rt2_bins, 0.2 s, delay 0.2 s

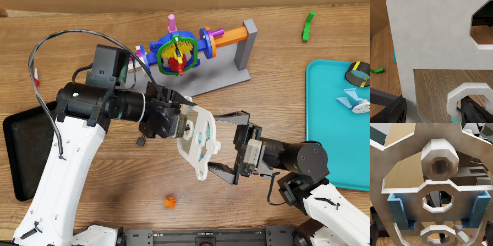R 196 8 316, 16 96 21, 87 -24 43, 93. L 254 45 311, 2 -87 -50, -85 25 -46, 47. Camera 30 42 908, 33 2 -94, -2 -100 -2

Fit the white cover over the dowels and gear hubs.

0 128 128 128 128 128 128 0 128 128 128 128 128 128 161
